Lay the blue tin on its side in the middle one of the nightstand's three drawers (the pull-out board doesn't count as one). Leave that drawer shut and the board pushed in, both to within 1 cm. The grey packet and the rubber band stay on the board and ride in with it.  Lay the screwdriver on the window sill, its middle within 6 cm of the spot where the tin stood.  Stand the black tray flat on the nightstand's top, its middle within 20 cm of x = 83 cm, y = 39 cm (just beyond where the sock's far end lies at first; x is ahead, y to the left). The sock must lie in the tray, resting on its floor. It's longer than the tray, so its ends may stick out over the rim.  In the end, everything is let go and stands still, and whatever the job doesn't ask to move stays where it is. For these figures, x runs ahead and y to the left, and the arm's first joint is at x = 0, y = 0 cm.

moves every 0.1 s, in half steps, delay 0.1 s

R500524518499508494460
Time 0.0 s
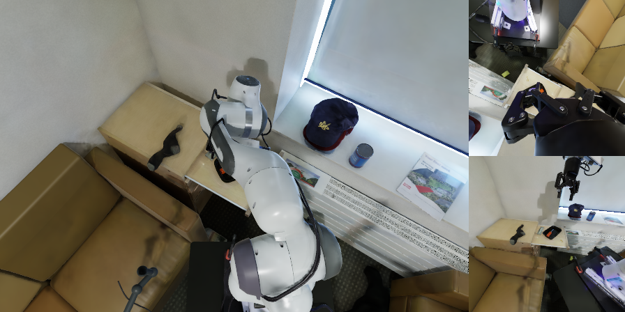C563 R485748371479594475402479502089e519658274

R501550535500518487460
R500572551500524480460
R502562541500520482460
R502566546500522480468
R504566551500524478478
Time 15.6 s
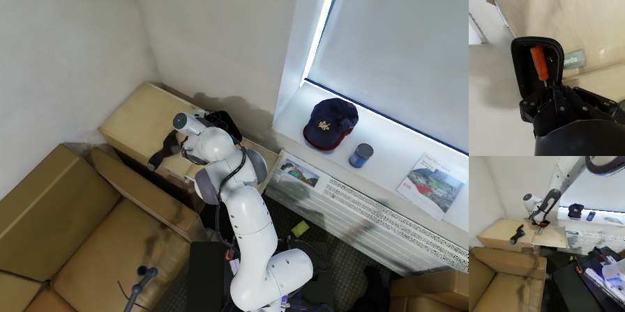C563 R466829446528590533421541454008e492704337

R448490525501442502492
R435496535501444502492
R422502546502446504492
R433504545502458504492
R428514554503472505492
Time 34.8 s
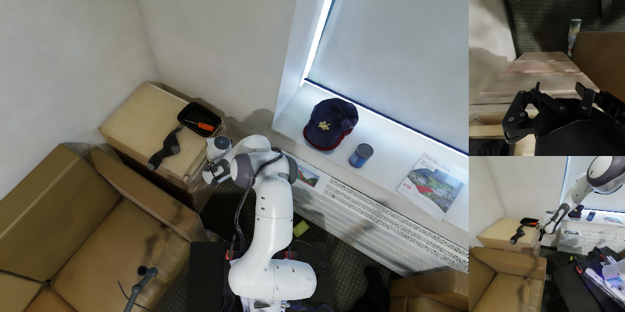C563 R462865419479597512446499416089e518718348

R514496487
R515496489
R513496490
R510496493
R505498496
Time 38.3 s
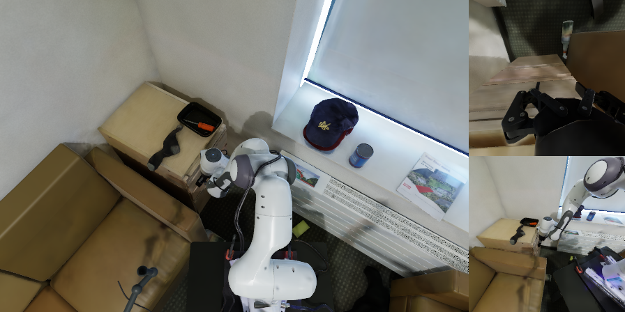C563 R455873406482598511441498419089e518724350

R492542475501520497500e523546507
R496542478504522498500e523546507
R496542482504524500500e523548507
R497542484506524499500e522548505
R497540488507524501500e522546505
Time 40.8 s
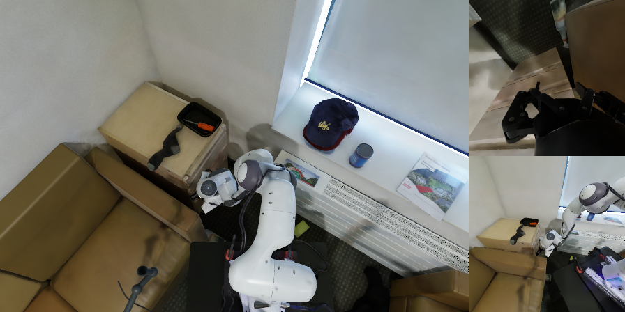C563 R449892394480594529417500444089e523744351

hold
hold
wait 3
R480522505
R461544512
R450558515501498502500
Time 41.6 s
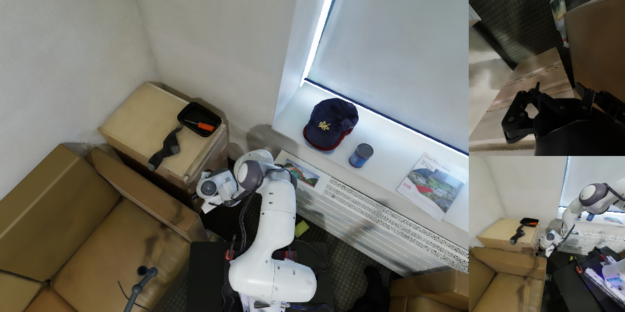C563 R448893395480593530417500444089e523746351

R448572520
R453578527e433586481
R468560522e448566485
R480538514
R487518510
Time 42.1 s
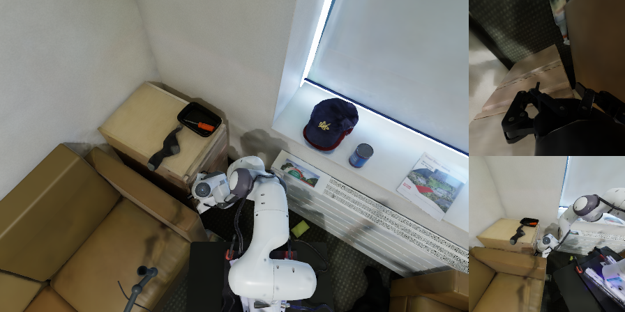C563 R441904398481593531416501446089e516757349

R494506507
R502502510
R508502512496494502500
R510502515
R510502515e479498499
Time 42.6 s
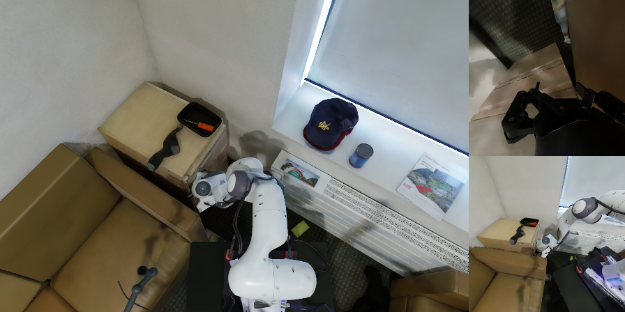C563 R441905401480593531416500445089e514759349

R510504515e477498498
R510502522
R523498544
R539494568
R539492568
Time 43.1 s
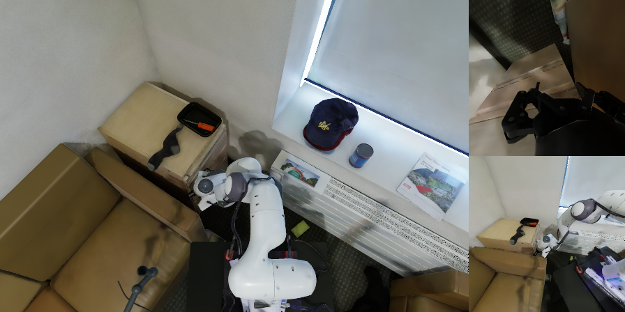C563 R442906401478594528418497443089e512760348

R537492569506502495500
R537490569508506494500
R539490568510506493500
R556488557510508493500
R573488547510508493500
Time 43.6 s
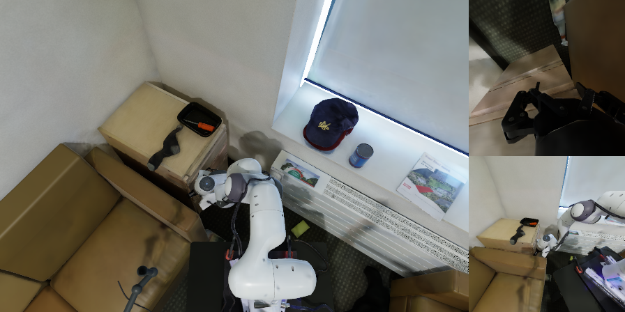C563 R442906401476594525419495441089e513760348

R599486531510508493500
R624486514507508492500e544456514
R626486513505508491500e544454514
R639486505504508489500
R648484498505508487500
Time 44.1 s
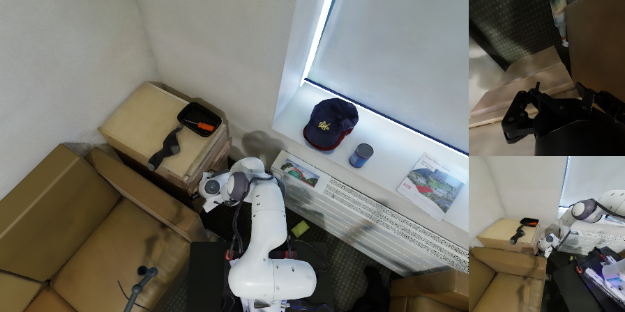C563 R448906398474593526420494441089e517759349

R639484505505510487500
R642482501505510487500
R646482499507512486500
R632480508509512487500
R636480506509512487500
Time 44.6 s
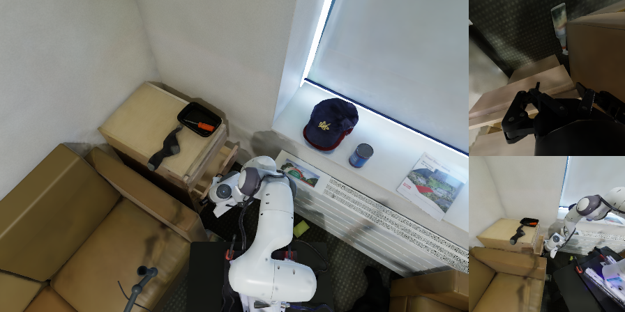C563 R460906390474594524420493440089e525756349

R632480508511512486500e579448498
R629478510511512486500
R610478523511512486500
R603478526511512486500
R594478531511510486500
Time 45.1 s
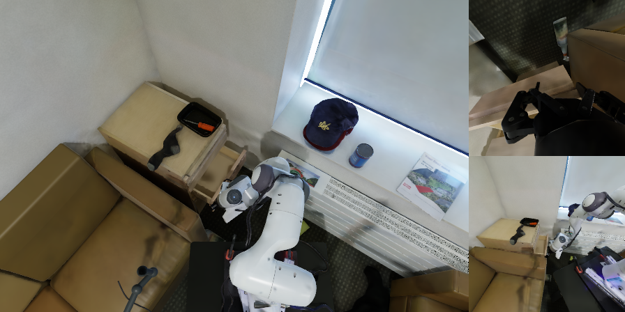C563 R472906383474594523420493440089e536753349

R591478534511510486500
R588478536512510488500e556466491
R586478537512510488500e557468490
R586478537512510488500
R584478537512508488500
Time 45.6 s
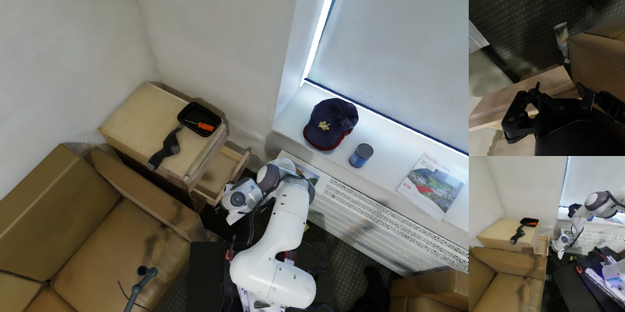C563 R476906380476594523419493442089e541752348

R582478538514506487500
R578478543514506487500
R572478545514506487500
R567478548514504487500e540472490
R564478551514504487500e536472492
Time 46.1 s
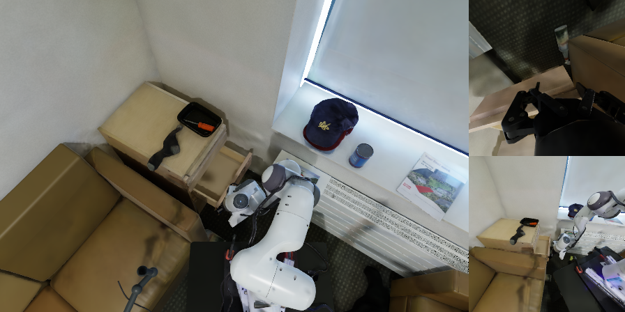C563 R480906378476594523418493443089e545752347

R562478552512504488500
R562478550512506488500
R560478551512506488500
R560478551512506488500
R558478552512506488500
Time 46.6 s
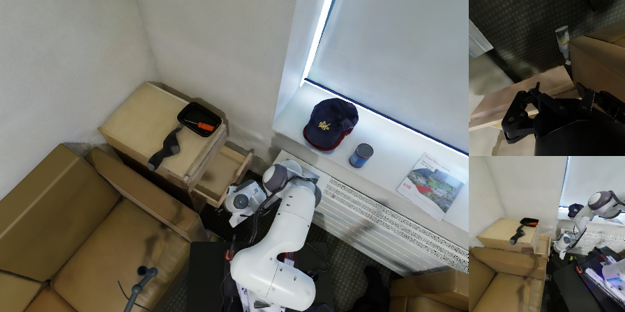C563 R480906378476594523419494442089e546752346

R539482530512506488500
R520488510512506488500
R501494488511506490500
R482498467509504491500
R479446466504498489500
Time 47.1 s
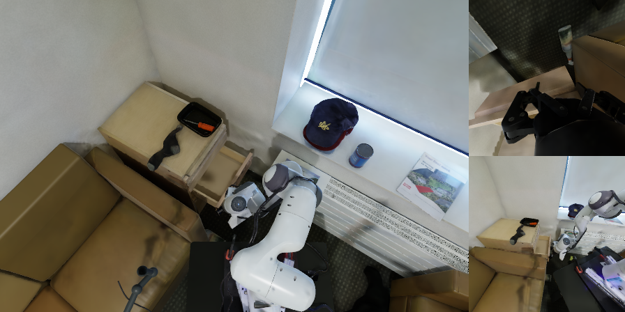C563 R481907378480594527418499443089e546751346

R484396472499492485500e482384513
R509354491496486473500
R537326507495478461500
R542356509496480464500
R554360507496476460500
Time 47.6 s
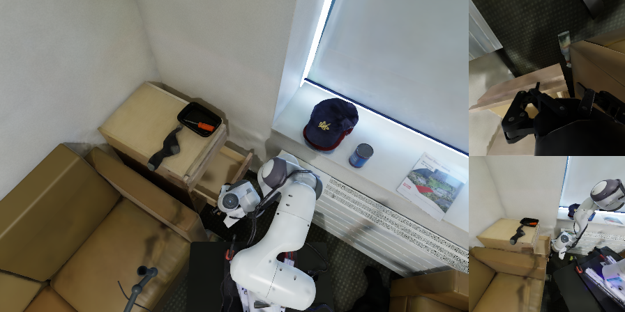C563 R478893376488596524421505439089e542737348

R563364503493474457500
R572360503488470452500
R574350507488470452500
R573342510490468451500
R576342506490468451500
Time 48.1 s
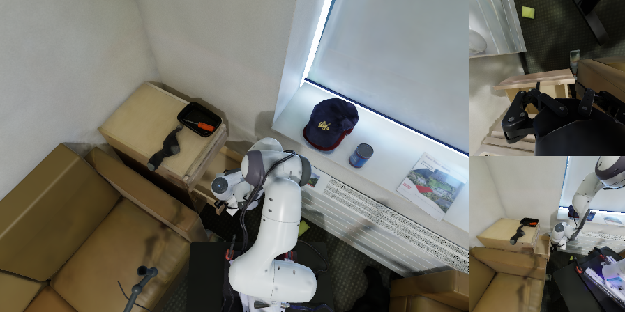C563 R487873381510598518435520427089e526710345

R589348502489468448500
R598356498487468449500
R607364496485468450500
R609370497485468450500
R620380496485470450500
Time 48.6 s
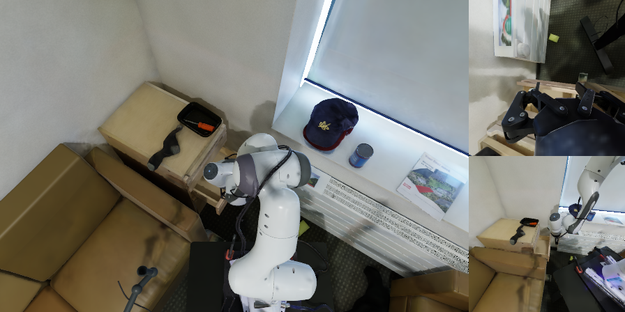C563 R502849386535592517458532415089e520690334

R626388495486470451500
R619408494485474459500
R613424491485478465500
R607438491487482468500
R582452490490486478500
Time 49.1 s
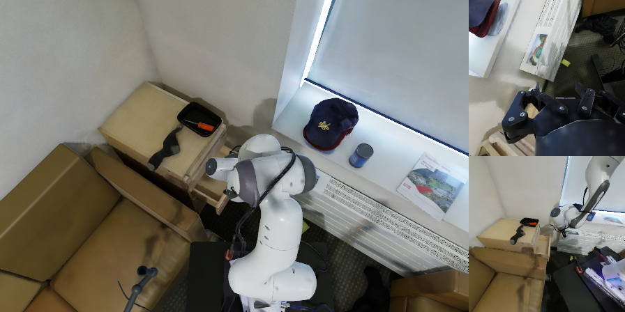C563 R522834389557580519482534408089e520681326

R580458495492484479500
R586460499492484479500
R598460500493482477500
R581464497493486481500
R582466496493486481500
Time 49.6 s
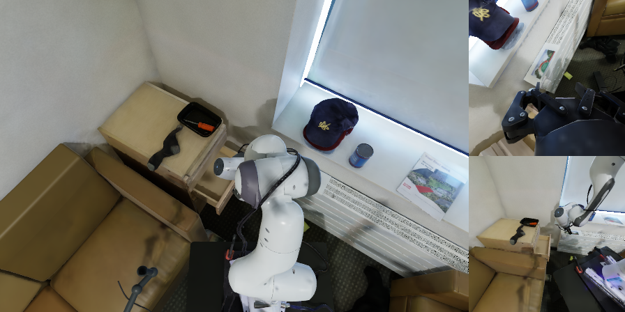C563 R538829390565573520494532405089e522679324

R585466497492484479500
R593466500493484477500
R576470497494486483500
R578470496494486483500
R583470498493486481500
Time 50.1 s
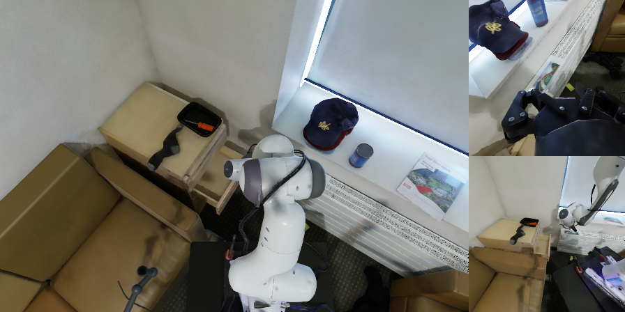C563 R553826392572566523504529404089e525679324

R593468500492484479500
R576472497492488484500
R576474497491488482500
R581472499493486481500
R589472502492484479500
